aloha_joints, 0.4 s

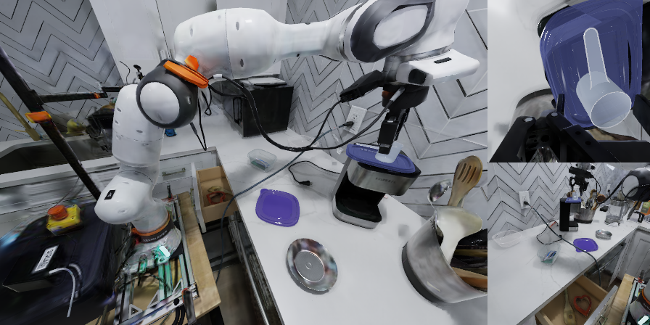R joints -17 24 -13 -61 7 101 45, 669 -316 306, 22 -10 -97, 94 28 19, 70. Camera 157 -478 515, 35 74 -57, 90 -44 -2
[-0.296, 0.427, -0.229, -1.066, 0.123, 1.766, 0.789, 0.80]

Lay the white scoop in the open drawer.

[-0.291, 0.435, -0.226, -1.099, 0.123, 1.824, 0.788, 0.80]
